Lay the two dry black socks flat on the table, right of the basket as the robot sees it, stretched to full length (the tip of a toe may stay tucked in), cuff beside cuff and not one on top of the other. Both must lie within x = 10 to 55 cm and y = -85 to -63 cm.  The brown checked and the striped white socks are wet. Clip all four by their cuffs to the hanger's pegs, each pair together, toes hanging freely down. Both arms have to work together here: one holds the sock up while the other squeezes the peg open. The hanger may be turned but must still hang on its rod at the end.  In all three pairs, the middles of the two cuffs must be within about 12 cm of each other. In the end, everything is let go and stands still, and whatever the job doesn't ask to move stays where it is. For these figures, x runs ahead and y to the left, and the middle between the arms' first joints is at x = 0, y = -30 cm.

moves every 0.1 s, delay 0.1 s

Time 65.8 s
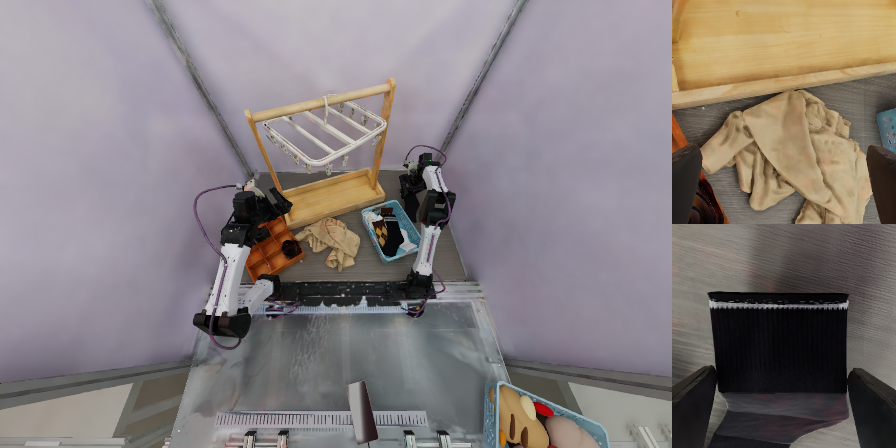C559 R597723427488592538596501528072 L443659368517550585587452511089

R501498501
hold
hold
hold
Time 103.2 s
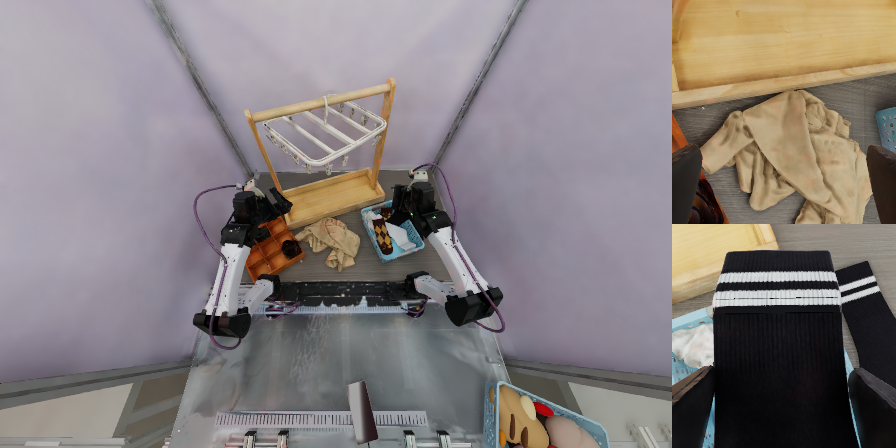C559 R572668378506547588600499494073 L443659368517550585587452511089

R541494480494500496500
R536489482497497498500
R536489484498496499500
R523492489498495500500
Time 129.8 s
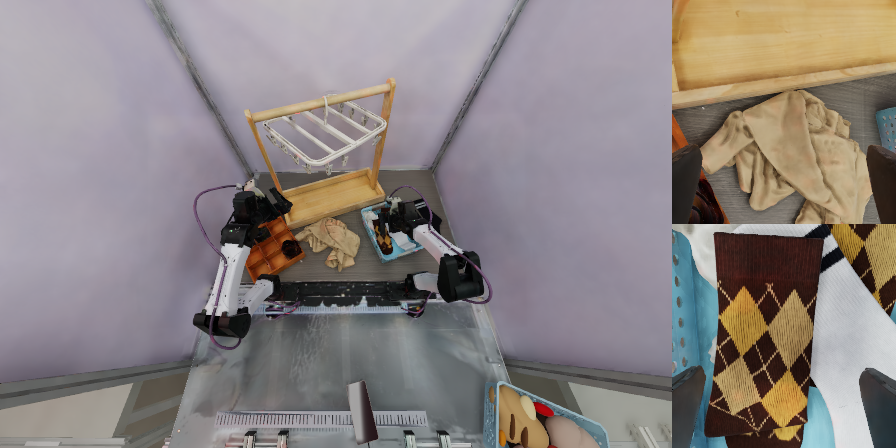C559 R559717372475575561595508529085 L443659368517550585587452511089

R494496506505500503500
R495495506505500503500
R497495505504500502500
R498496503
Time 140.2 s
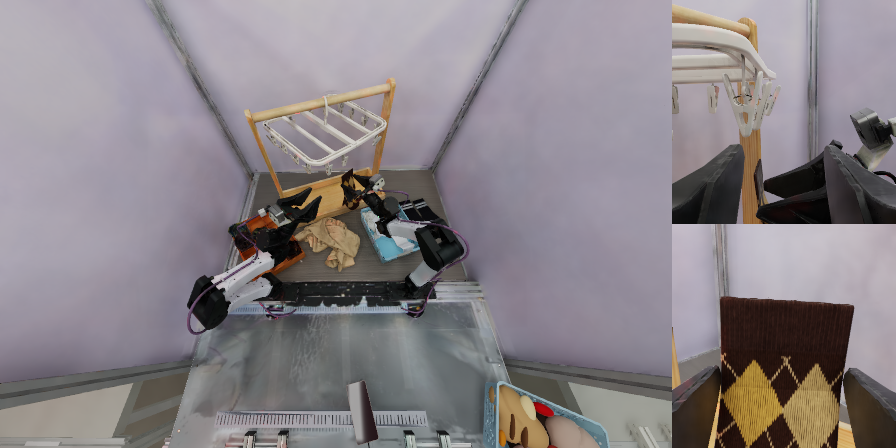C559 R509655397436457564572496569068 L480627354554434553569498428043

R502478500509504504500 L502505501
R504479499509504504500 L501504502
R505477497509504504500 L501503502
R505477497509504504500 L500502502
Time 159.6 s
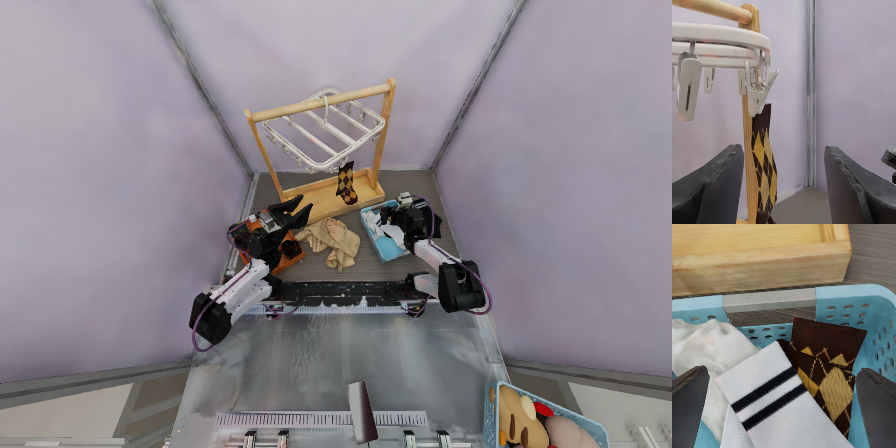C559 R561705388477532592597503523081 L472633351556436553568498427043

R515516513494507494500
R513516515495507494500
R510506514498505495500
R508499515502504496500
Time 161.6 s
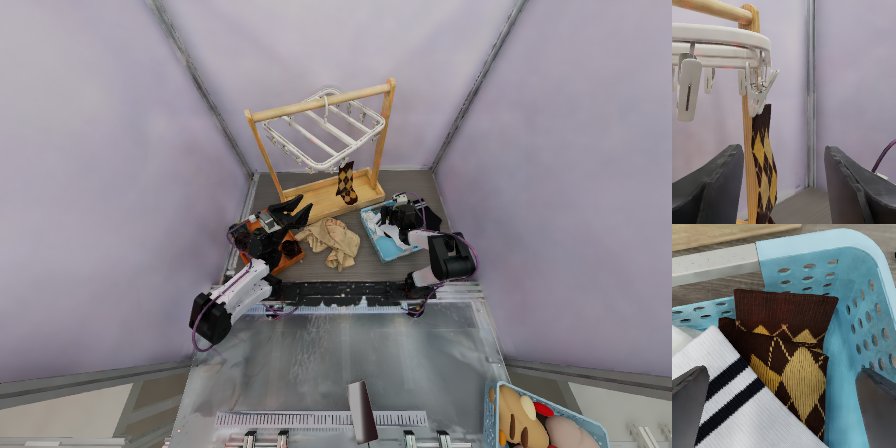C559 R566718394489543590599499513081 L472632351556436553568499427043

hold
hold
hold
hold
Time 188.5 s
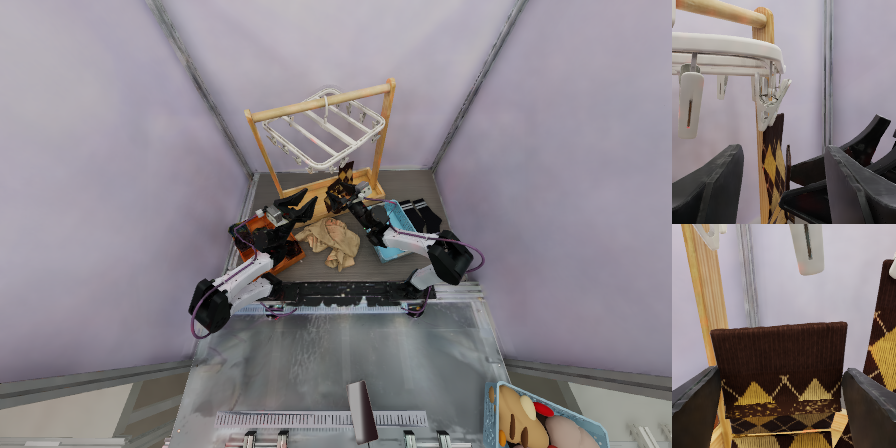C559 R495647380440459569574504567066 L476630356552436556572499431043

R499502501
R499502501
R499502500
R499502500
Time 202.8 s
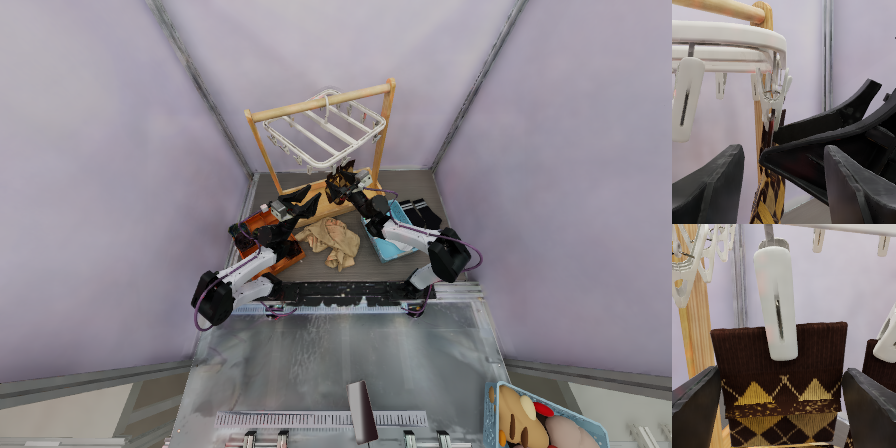C559 R495637386440455566575499567066 L479630360554437556572499430043

R500500499500500500514
R499500499500500500510
R500500498500500500509
R501502498
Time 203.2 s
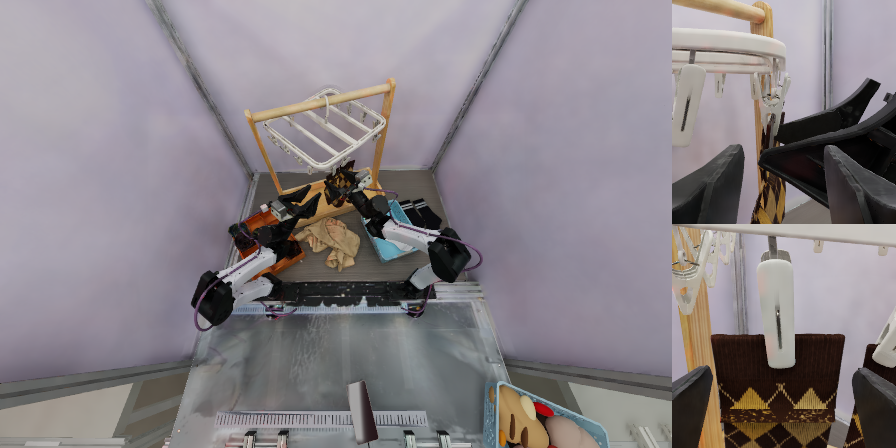C559 R495637386440454566575499567077 L479630360554437556572499430043

R510508490
R519515482
R528522474499500498500
R533524472498500498500
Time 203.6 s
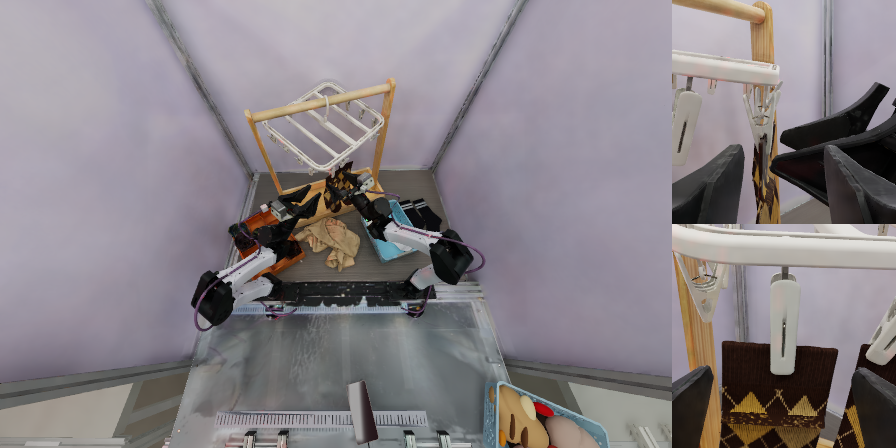C559 R499640382440455566574499567077 L479630360554437556572499430043

R527519477
R528524484496498496500 L499500501
R528532488493496492500 L498500501
R528539490490495489500 L498500502
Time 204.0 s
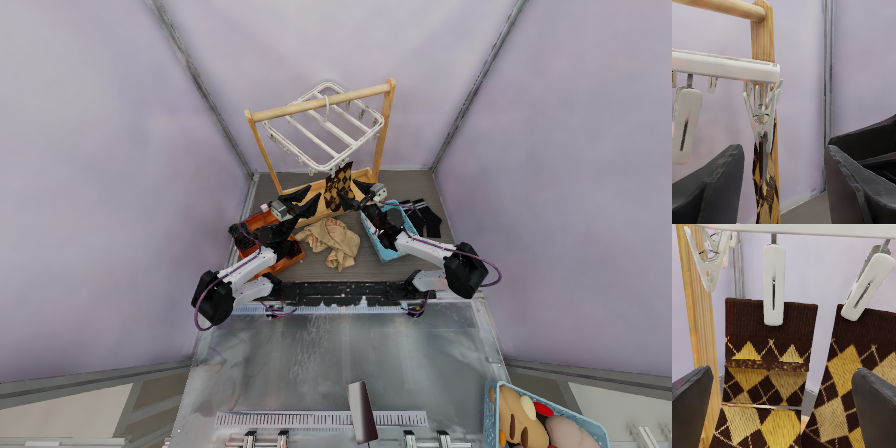C559 R508641376441454566575498566077 L479630360554437556572499431043

R527545489487494486500 L492500506497499502506
R524551489484492484500 L487500510496498504506
R524560491481492482500 L483499513494498505505
R524565492479491480506 L478495515493498507506
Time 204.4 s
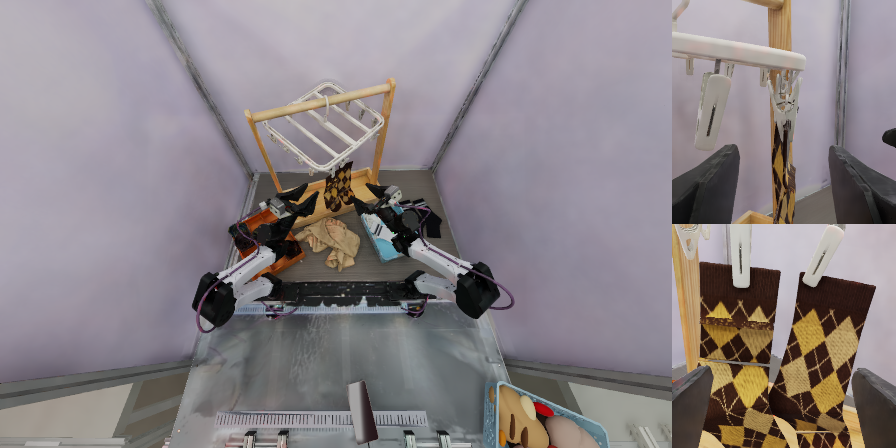C559 R522645373437462567574494567077 L475633365551442563576497435048

R523568491478490480506 L475492518492499508506
R522568490477489481500 L473494520491499510500
R520569490477489482500 L474498521489499510505
R519568490477489482500 L476501521487500511505
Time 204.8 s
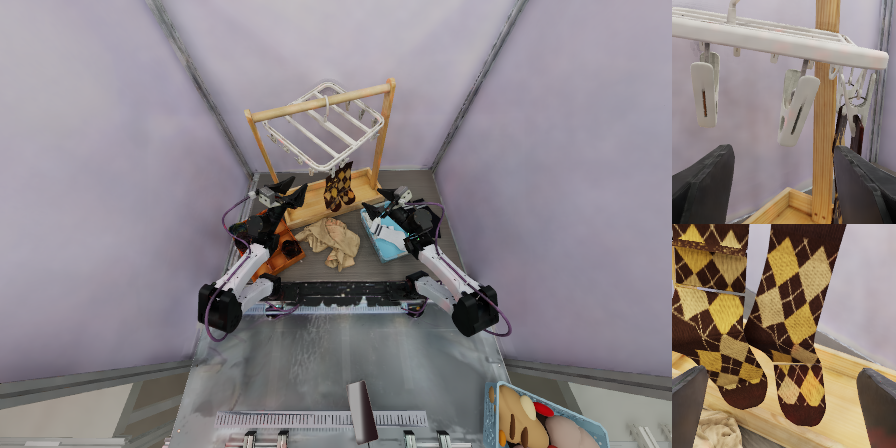C559 R532655372430479568571491570082 L463630373549451572582497442054

R518566490477489483500 L477501521487500511500
R520565491477489482500 L488501514490502508500
R521561491478488481500 L499504506493504505500
R515548491482489485500 L508505499496506503500
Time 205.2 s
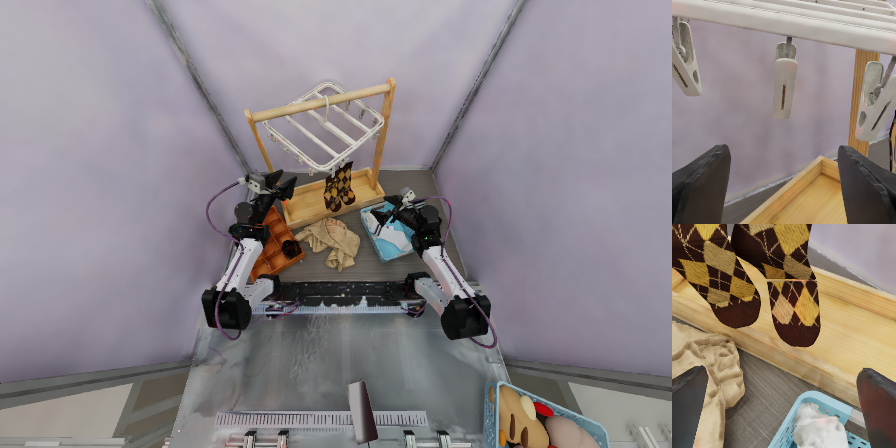C559 R541669372426502567567493574082 L455631380549463579584497446057

R515545491483489485500 L507499496499505502500
R516550491481488484500 L507495495501504502500
R514543491483490487500 L505493496502503501500
R517542492483490486500 L504492496502503501500
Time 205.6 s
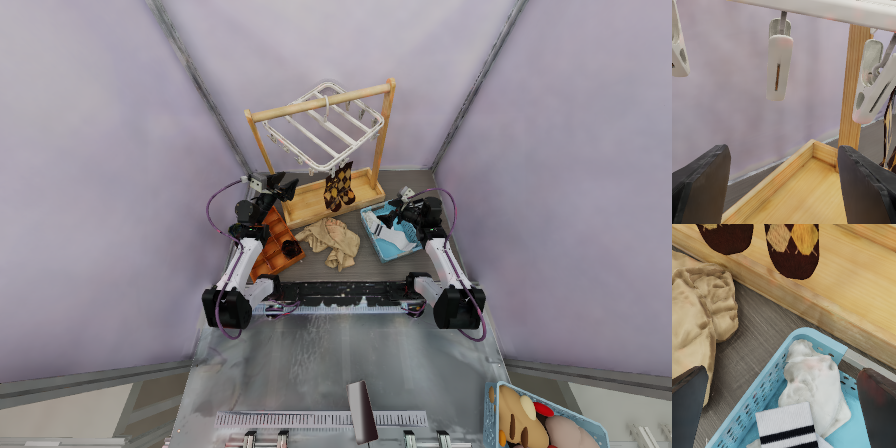C559 R548680374424522561562494578082 L457633380552466578582497443057

R517545488483489485500 L502492497502502501500
R514538488485490488500 L502494498
R517541487483491488500 L501498499
R518543485482490487500
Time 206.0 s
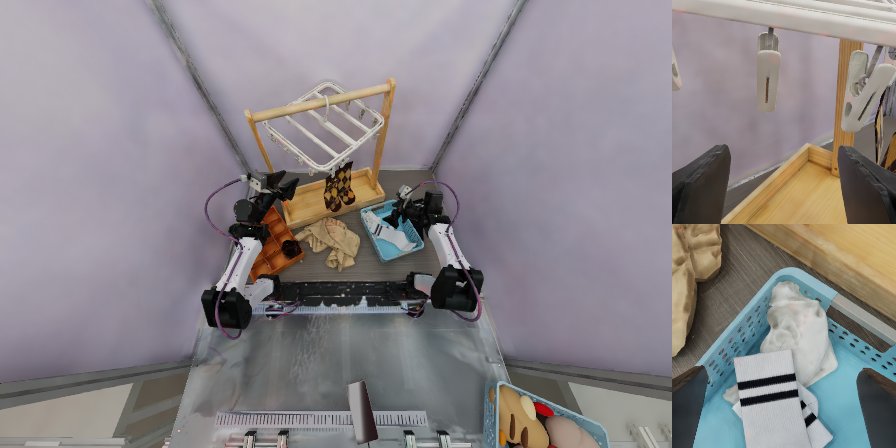C559 R554688375425537555557495582082 L458630379554464576581499442057

R515535487485491489500
R517540488484492487500
R517543485483492486500
R513534487485493489500
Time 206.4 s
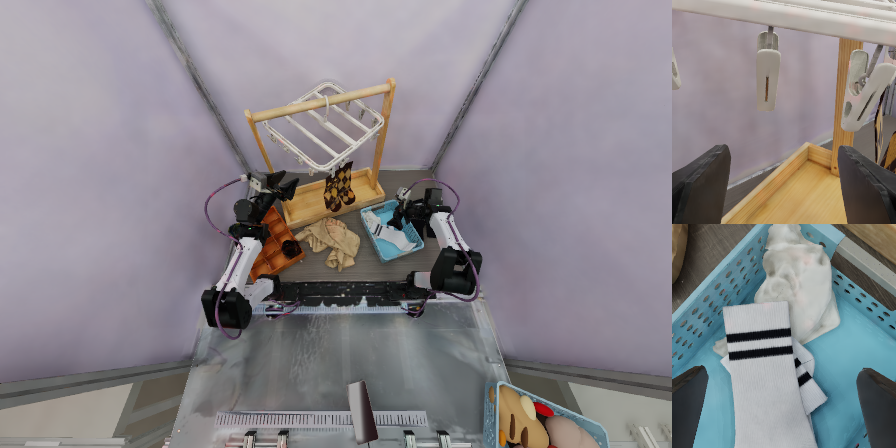C559 R560699376428554544551497586082 L458630379554465576581498441057

R508536487486494491500
R502534486487495492500
R499532487488496493500
R496531488489496494500
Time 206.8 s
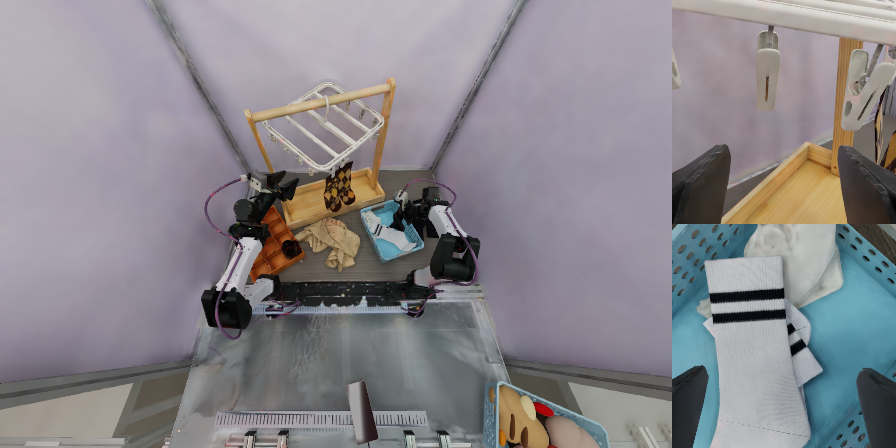C559 R564708376433564538549500587082 L458631379554465576581498441057

R492526488490496496500
R491523489492497497500
R492521489493497498500
R492521488492498499500
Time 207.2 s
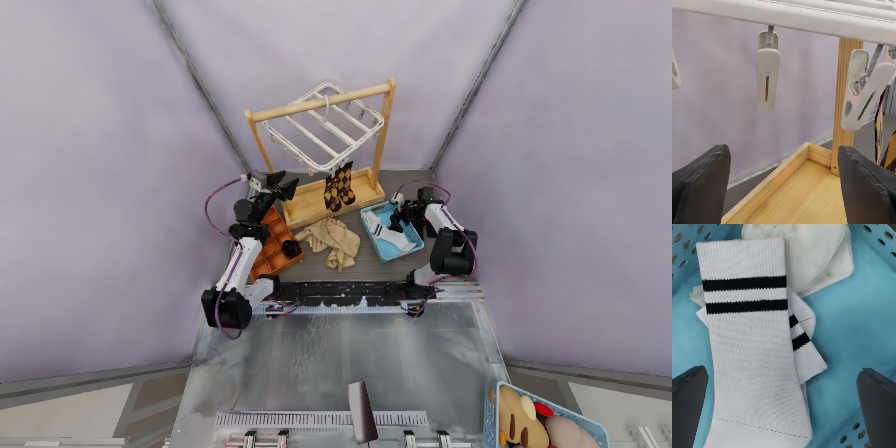C559 R563712377435568534546499589082 L458631379554465576581498441057

R492522486491498499500
R492523485491498500500
R491523484490498500500
R492520484491499500500
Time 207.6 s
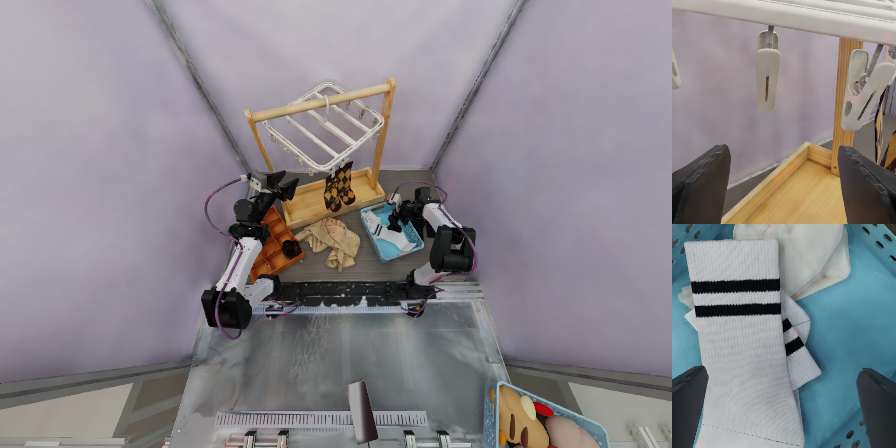C559 R563714378436569534545498589082 L458631379554465576581498441057

R493517483491499501500
R493515482491499501500
R494513482491499502500
R494514482491499502500
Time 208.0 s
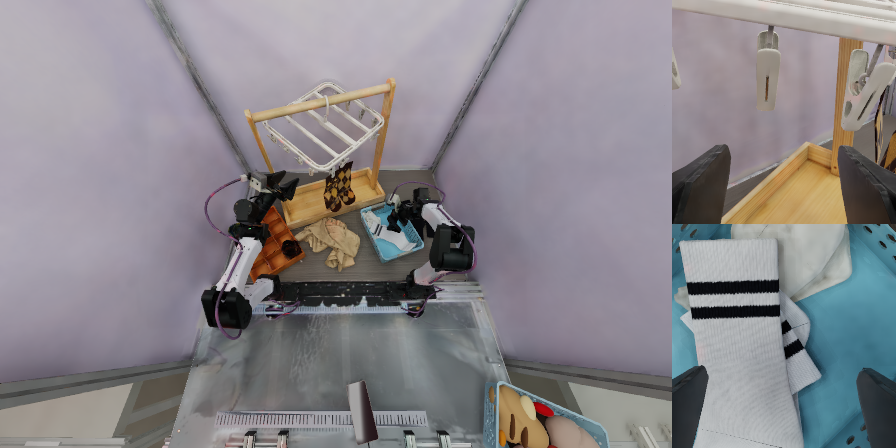C559 R562715379437570533545498589082 L458631379554465576581498441057

R494514482491499502500
R494512483492499502500
R495507487494499501500
R497502491496500501500
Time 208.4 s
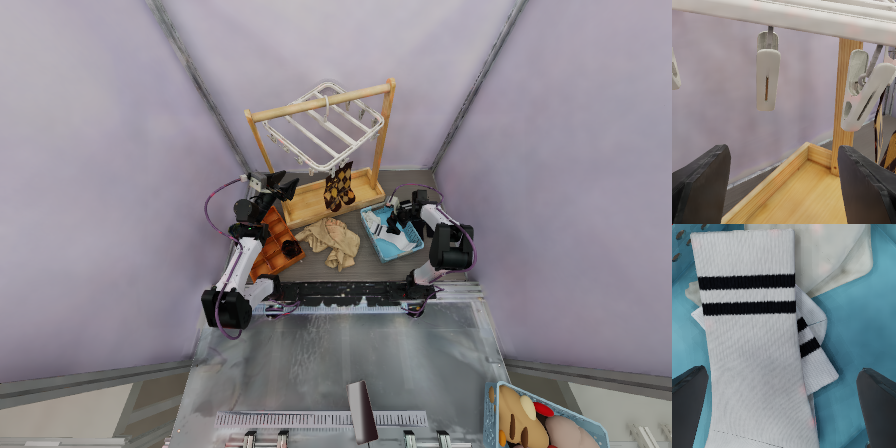C559 R561718376437571530545503589082 L458630379554465576581498441057

R498500494
R499500496
R499499498
hold
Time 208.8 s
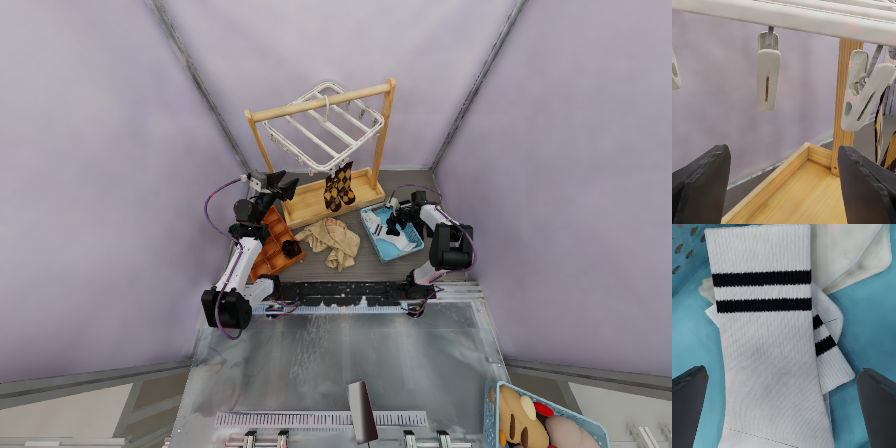C559 R561719374436572527545506589082 L458630379554465576581498442057

R499498501
R500498501
R500498501
R500498501
R500498501
R500498501
R500498501
R500498501
R500498501
R500498501
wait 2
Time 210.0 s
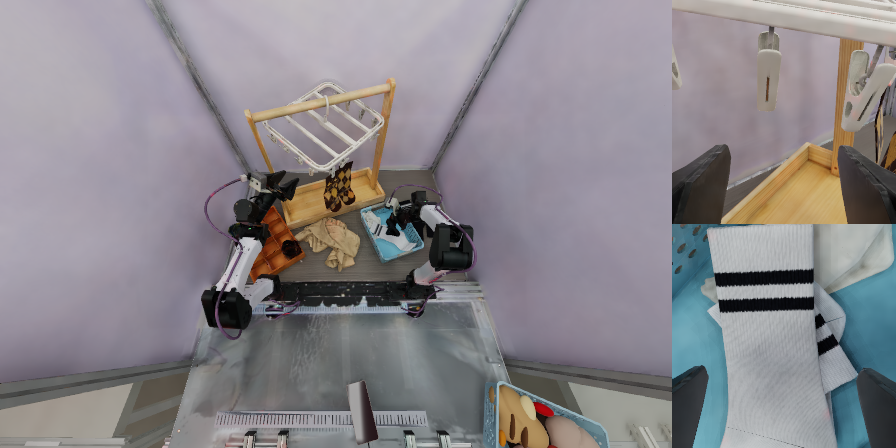C559 R561719374436572527545506589082 L458630379554465576581498442058

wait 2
R492506501503499500500 L505495513500499500500
R484512501506498499500 L510490526500498500500
R485512502506498499500 L510489526
R483512506508499498500 L512486529
R484512513511501497500 L512489531501497500500
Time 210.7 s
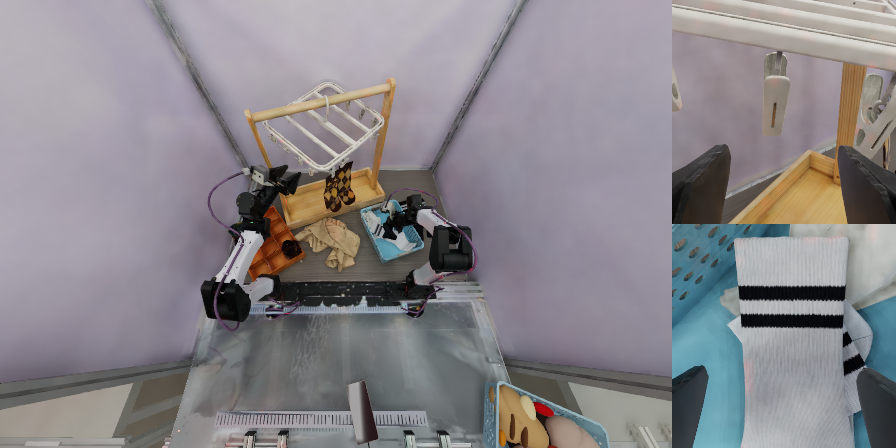C559 R556722371435571526542505591082 L460629385553465577582497442058

R484514513510501496500 L516482524503497500495
R486514515509502496500 L519484520503496501495
R493510519508504497500 L522490506502493501480
R497510519506504497500 L523492496502490501483
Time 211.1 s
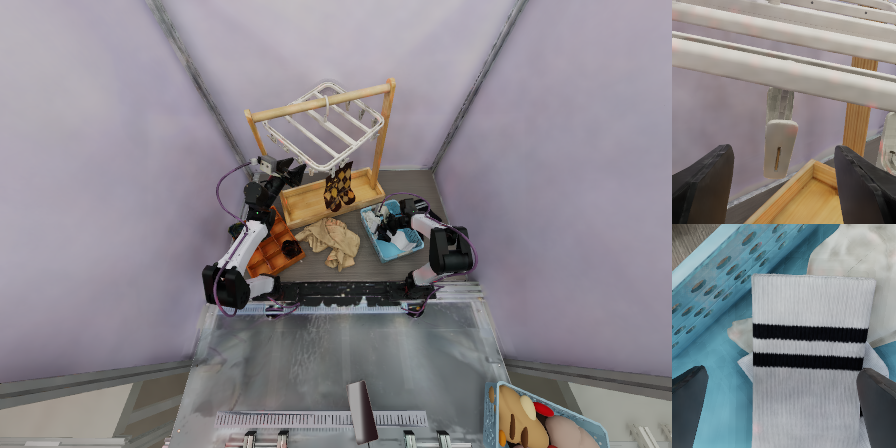C559 R550726371434570528539499592082 L465626392552465578583496444051

R500509515503504497500 L529496490501486501488
R502509512502504497500 L531495486502482502500
R503507509501503497500 L520495490502483502500
R503506508501503497494 L519497494501481502500
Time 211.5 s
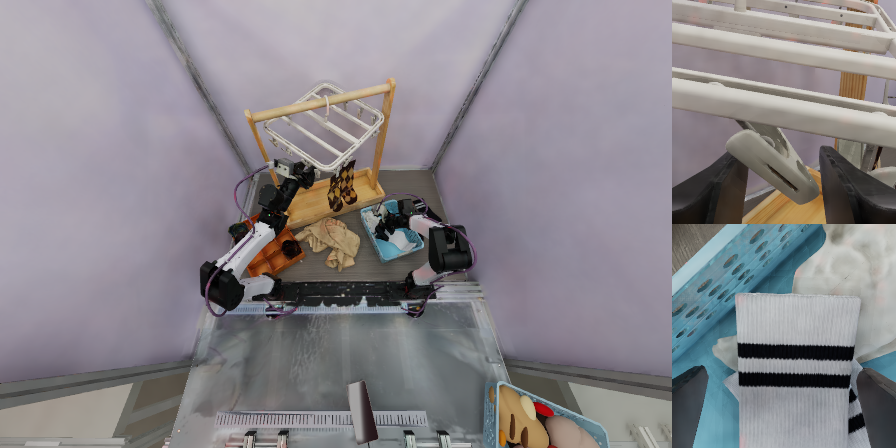C559 R549726374434569532540496591082 L481625386546465581587497450038

R503507507501503497494 L519497499501478502500
R503507506501503497489 L517497501501481501500
R503506505501502497489 L526496502502482501500
R503505503500501498489 L524493505502479500500
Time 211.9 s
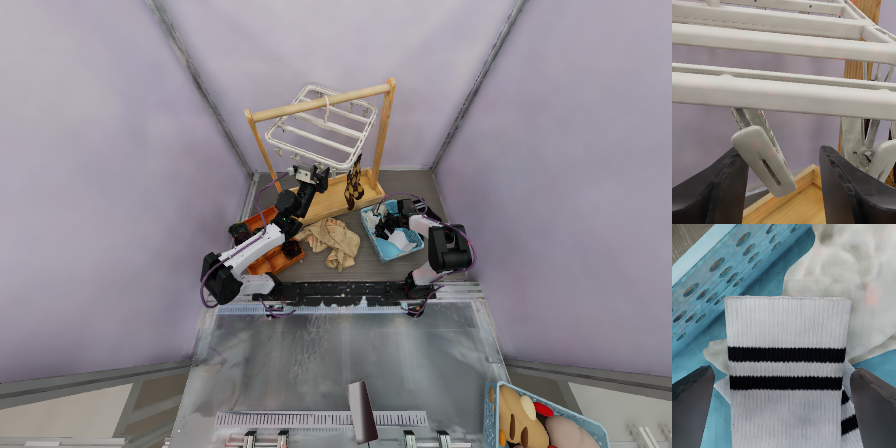C559 R549727375436569533542495591070 L489627385535468588593499463037

R502503502500501499489 L519488504504482499500
R501501501500500499489 L526487502504483499500
R501500501500500499489 L524489506504482499500
R500500500500500500494 L520486506504484498500
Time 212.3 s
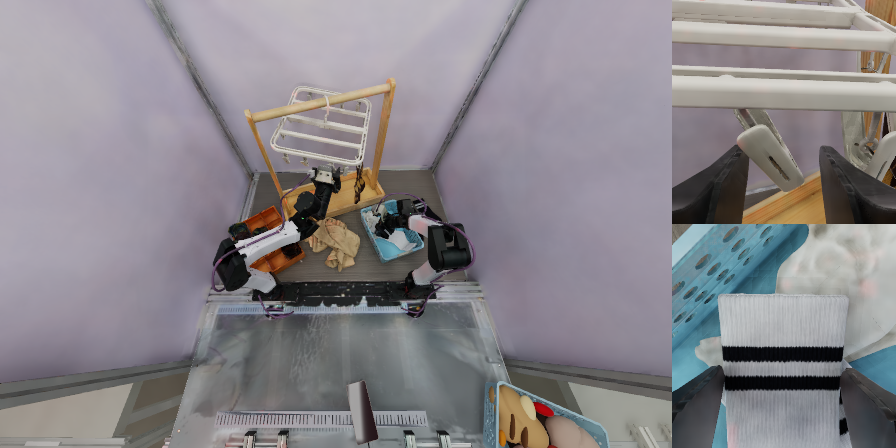C559 R550728375437570534543495590064 L499627387520467592598500479037

R500500500500500500494 L527491507503485499500
R500499500500500500494 L528493510502484499500
R500500500500500500504 L523490509503486498500
L528494512502486500500
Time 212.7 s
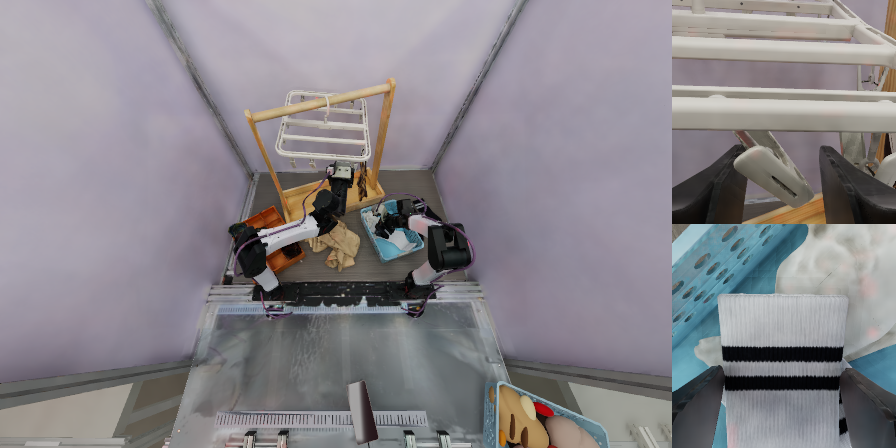C559 R550728375437570534543495590064 L508625390508466594600500492037

L528497514502485501500
L524493512502488500500
L526498514501488501500
L524501515500488503500
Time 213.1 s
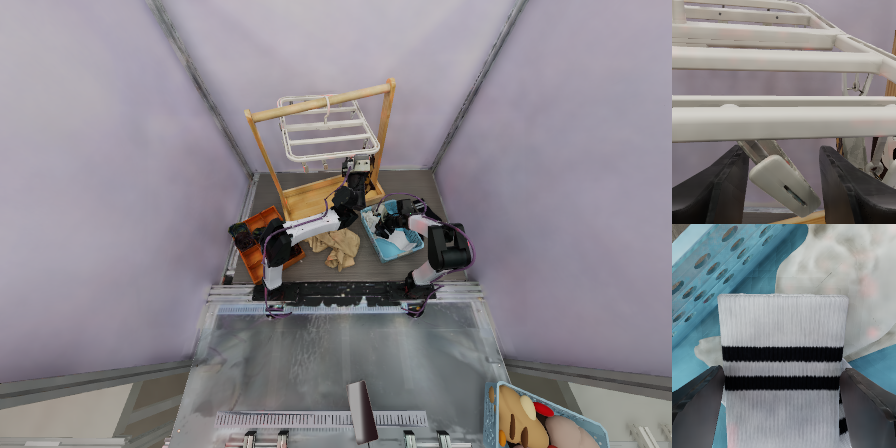C559 R550728375437570534543495590064 L517625396494465593600498506037

L520495513501490501500
L520502513500492504500
L518504511500493505500
L518500510501494504500
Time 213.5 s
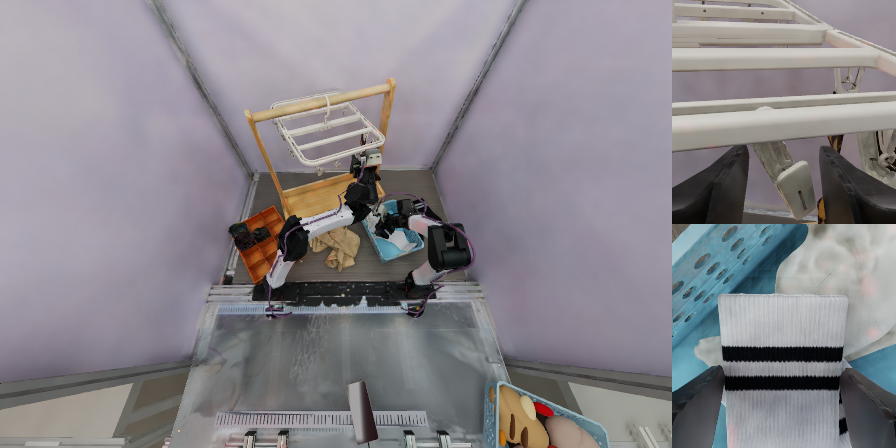C559 R550728375437570534543495590064 L522624402483465592598497517037

L514502507500496504500
L513505506499497505500
L512504505500498505500
L513501507500498505500
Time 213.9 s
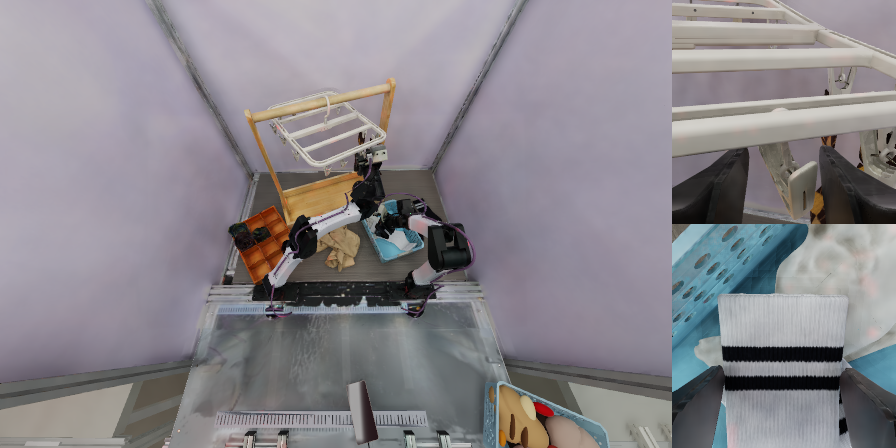C559 R550728375437570534543495590064 L524624404477465591597495523037

L515504508500498506500
L515507509499498507500
L515508510498498508500
L513508508498498509500
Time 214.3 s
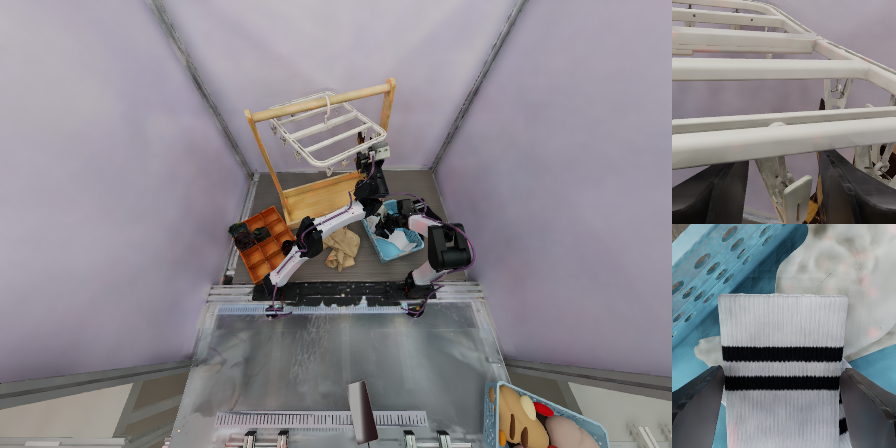C559 R550728375437570534543495590064 L526623406473464589596492526037

L511507507498499509500
L510507505498500509500
L509507504498501508500
L509505503499501507500
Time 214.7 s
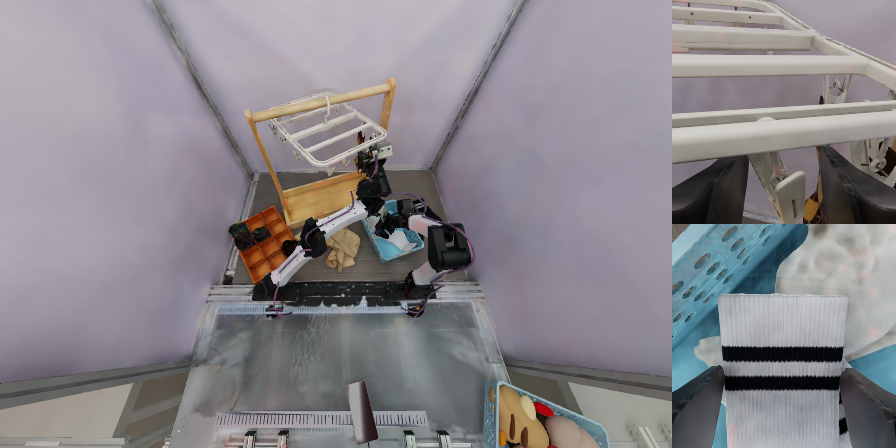C559 R550728375437570534543495590064 L527623407472465589596494527037

L508505504499501507500
L508504503500501506500
L507503503500501505500
L506501502501501503500
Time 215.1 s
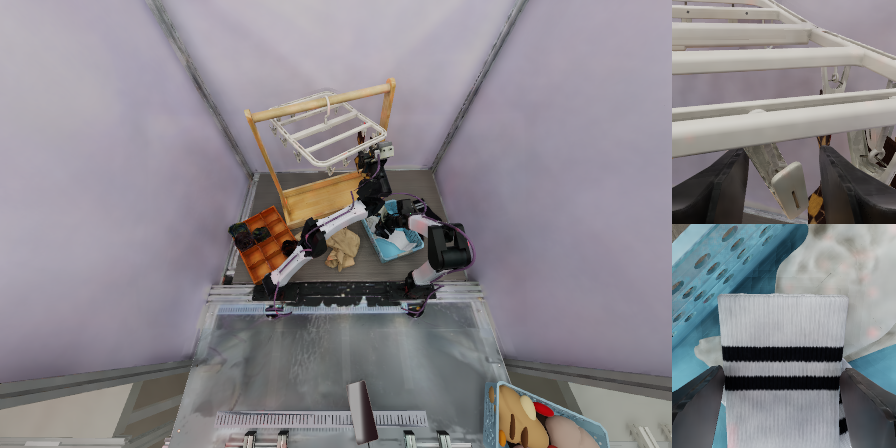C559 R550728375437570534543495590064 L528625408474465590596499528037

L503498501
L501496499
L500495499
L499496499
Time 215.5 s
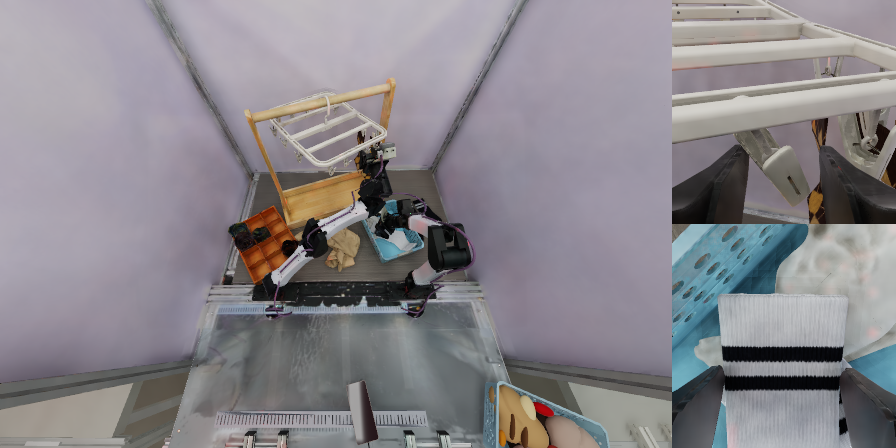C559 R550728375437570534543495590064 L529626408475464590596502527037

L498497499
L498497499
L498498499
L498498499
L498498499
L498498499
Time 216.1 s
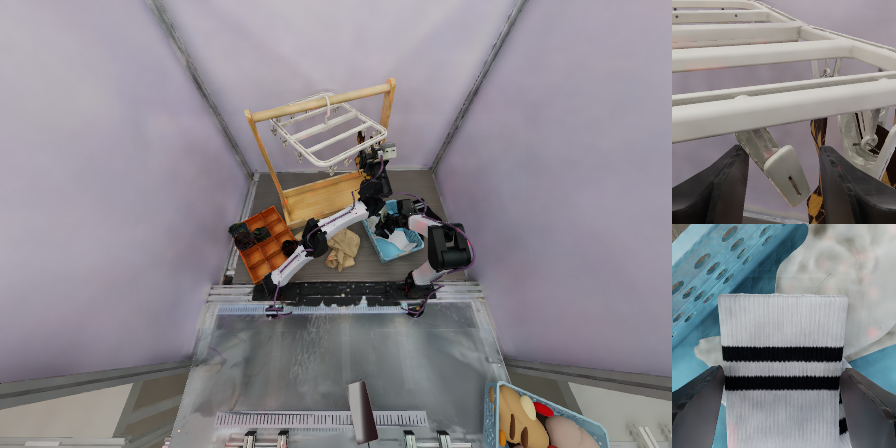C559 R550728375437570534543495590064 L530625408475464590596501527037

L499498499
hold
hold
L500499501500500500505
L501499502500499500505
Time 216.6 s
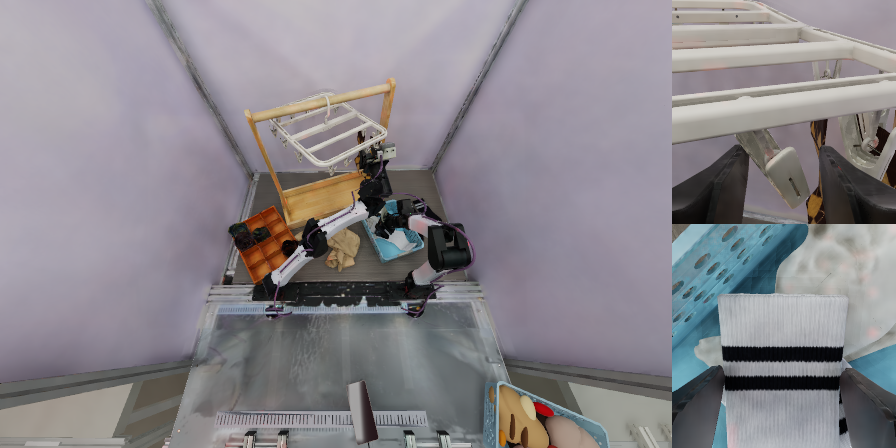C559 R550728375437570534543495590064 L529625408475464590596501527038

L501500500500499500508
L503505498500499500505
L509519492497499504505
L512525485497500504500
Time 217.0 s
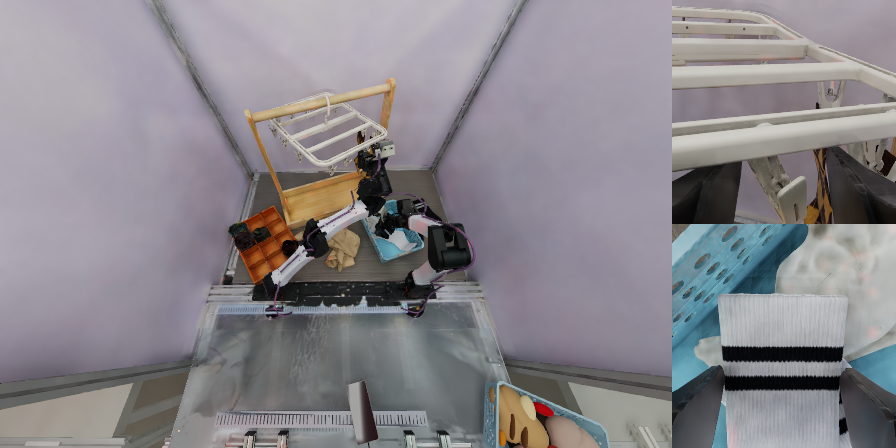C559 R550728375437570534543495590064 L528622407473462589596496528046

L515532474497500504500
L513526461
L498508454502505495500
L486497453504509492500
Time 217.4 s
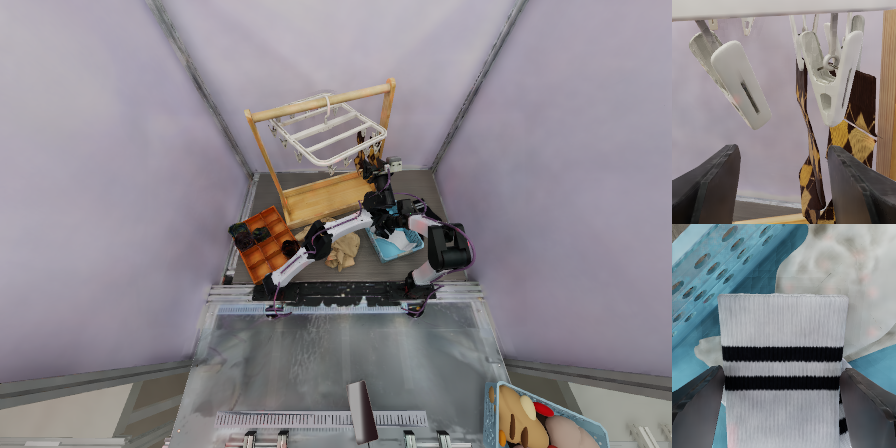C559 R550728375437570534543495590064 L536636402479463590596508525047

L473488456506515490500
L467474459509520485500
L470474461511525484500
L478480461511528485500
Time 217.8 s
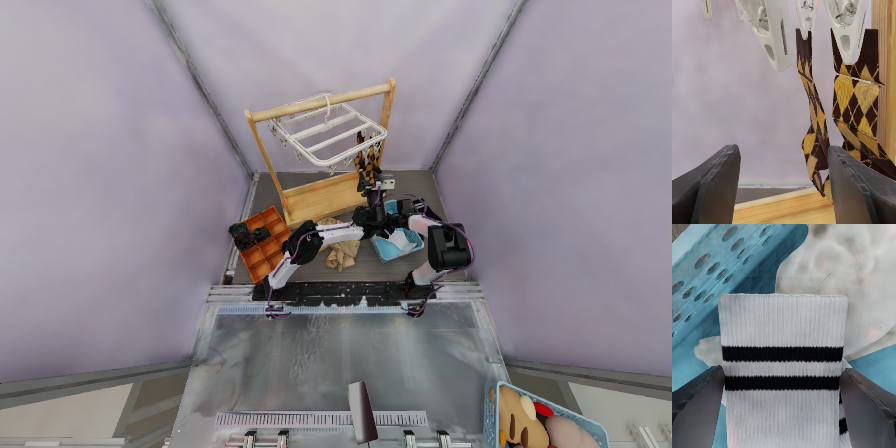C559 R550728375437570534543495590064 L527638388492461592599507511047

L486489462510530488500
L491495462509530490500
L491496462509531491500
L490494461509531491500
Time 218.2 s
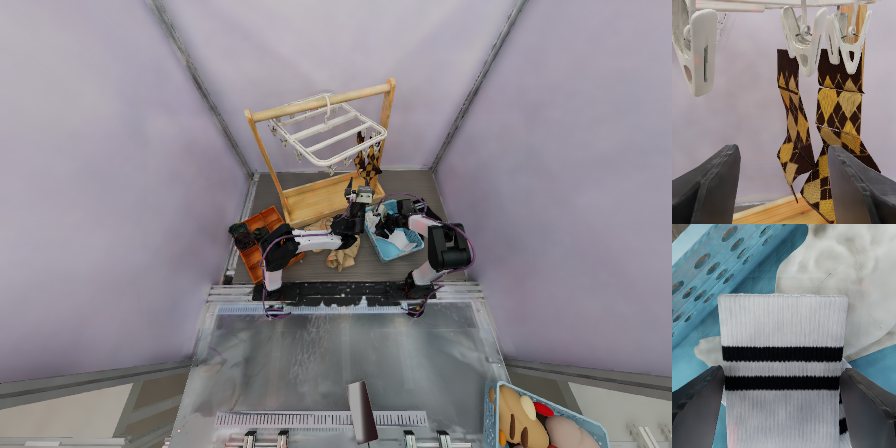C559 R550728375437570534543495590064 L521637378511455589599501489047

L487493460509531491500
L485492461508531491500
L476492467508529491500
L469492472507529492500
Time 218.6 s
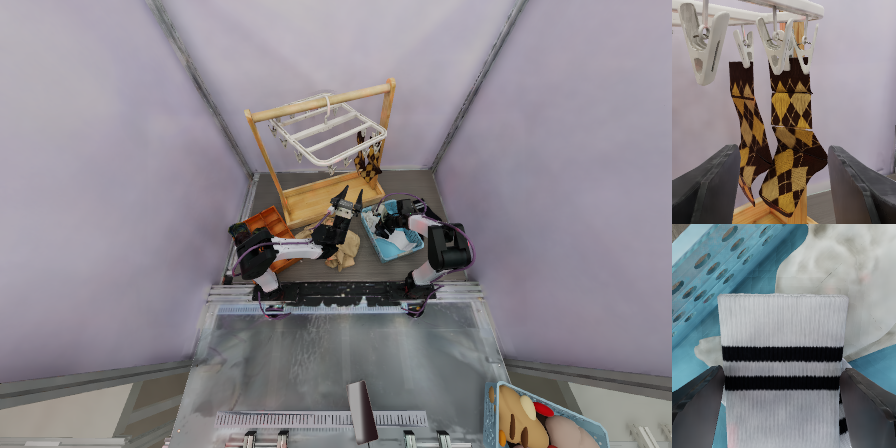C559 R550728375437570534543495590064 L515637366533448579592499461047

L473493483505521494500
L472494487504520495500
L473497488503520497500
L470506492501520500500
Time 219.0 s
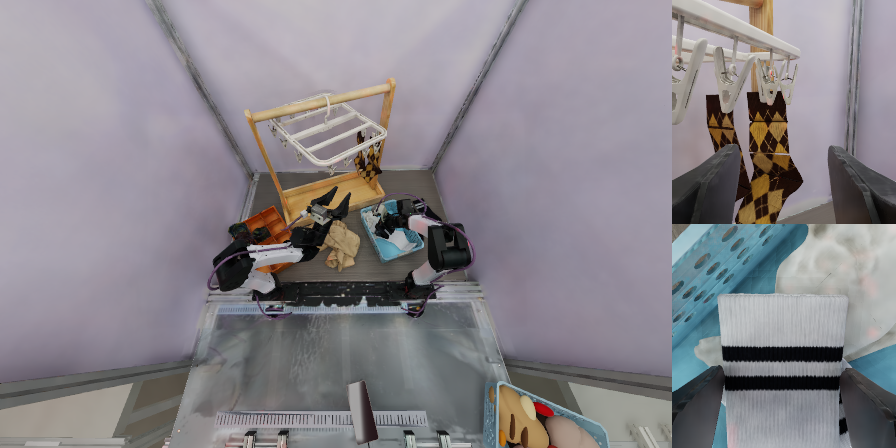C559 R550728375437570534543495590064 L503632360544439566582497443047

L477505493500516500500
L484504492499516500500
L490510494498514501500
L488515498496512502500
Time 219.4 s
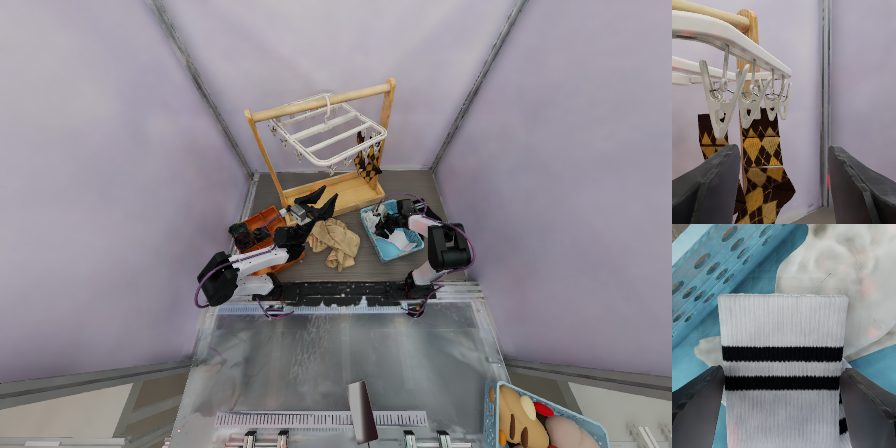C559 R550728375437570534543495590064 L492629357552435555573500431047

L487512499496510501500
L490509497497509500500
L492508498497508500500
L493510500496506500500
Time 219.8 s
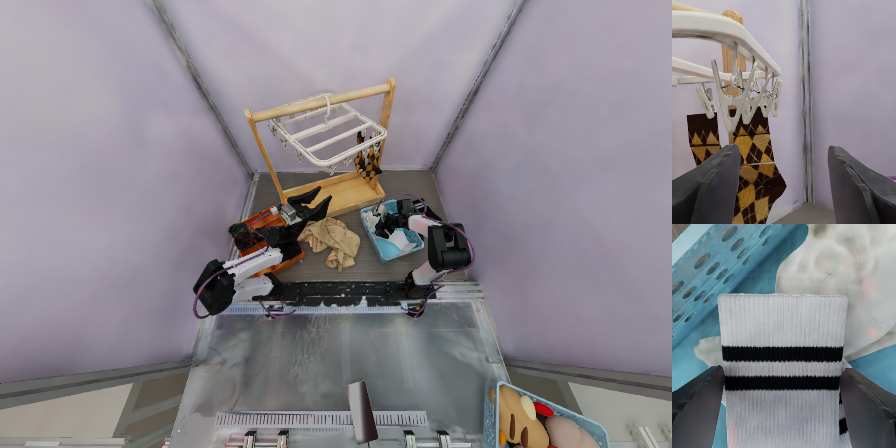C559 R550728375437570534543495590064 L488630356557435550567501426047

L492509501496505499500
L490508501496505499500
L490508502496504499500
L492507502496503499500
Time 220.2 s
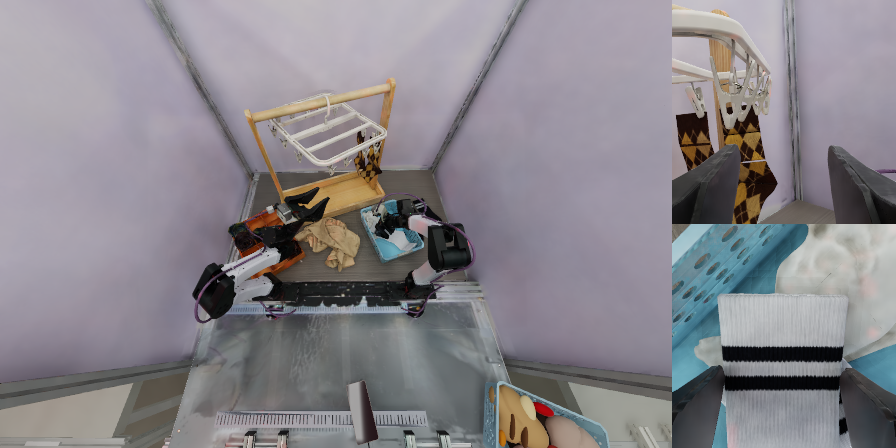C559 R550728375437570534543495590064 L486630356559435547564502423047

L495507502496502498500
L497507503496501498500
L497508504496499498500
L496507505496499498500
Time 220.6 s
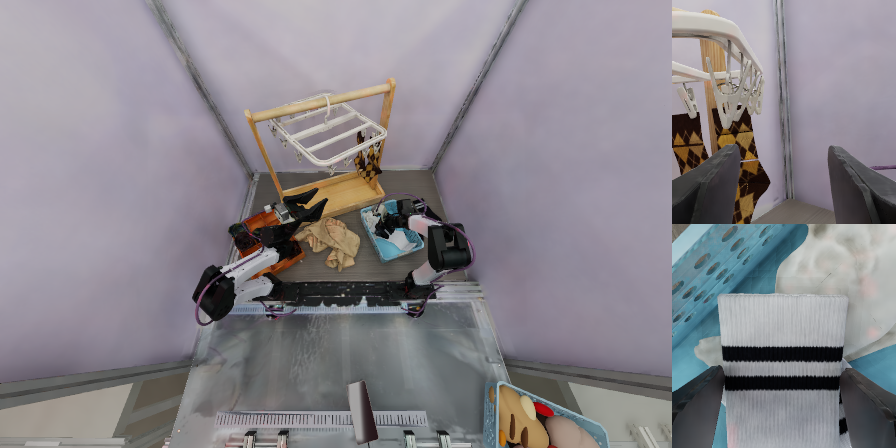C559 R550728375437570534543495590064 L485630355561435545561503421047

L496507506496498498500
L496505505496498498500
L496502505497498498500
L496501504498498498500
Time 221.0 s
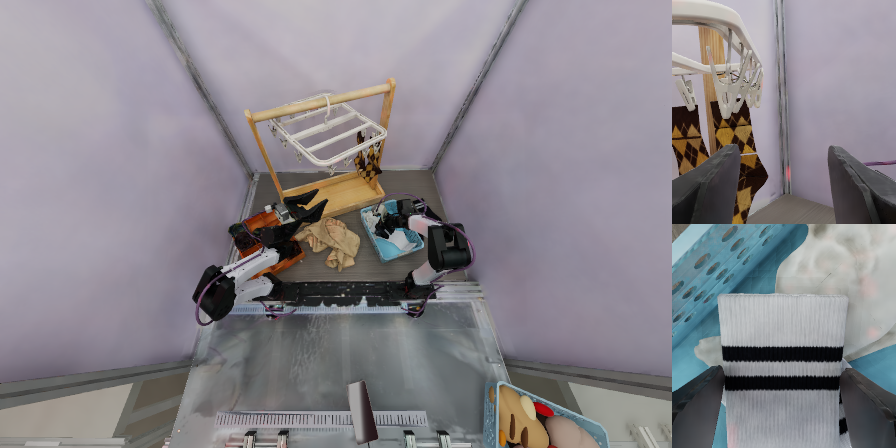C559 R550728375437570534543495590064 L485632355561436547561500421047

L497500503
L499500502
hold
hold
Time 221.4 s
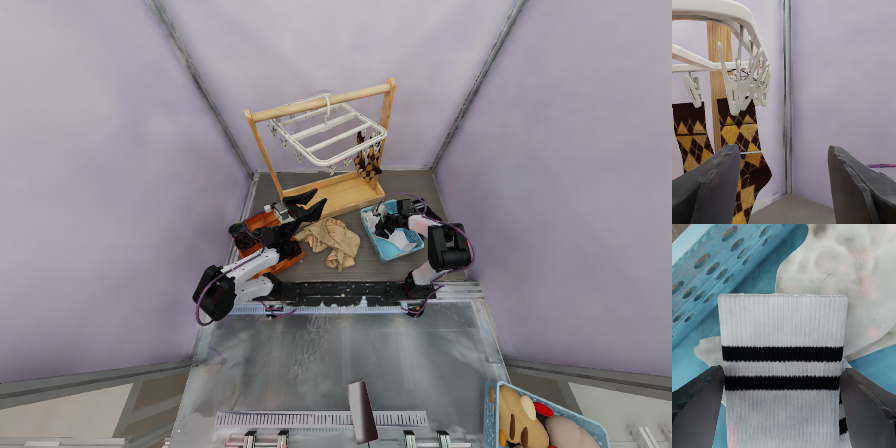C559 R550728375437570534543495590064 L484632356560436548562498421047

hold
hold
R503485499501500501500
R506470498501500503500
R506468497501500503500
